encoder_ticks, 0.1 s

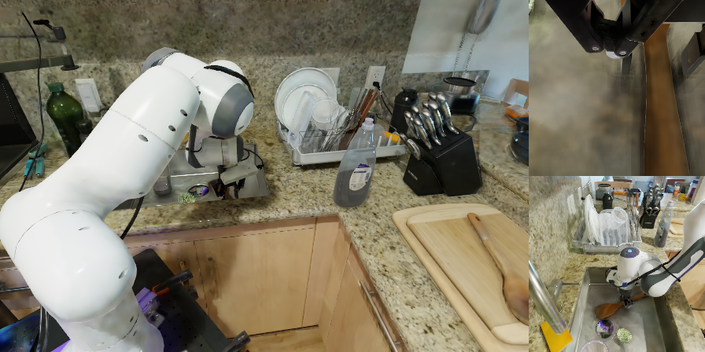R joints 6 53 27 -101 -38 145 -23, 535 342 15, 0 0 -100, 98 -20 0, 53. Camera 9 -397 739, 57 59 -57, 72 -70 0
2120,2649,2354,897,1613,3696,1781,53

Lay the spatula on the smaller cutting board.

2121,2647,2352,895,1610,3697,1785,54
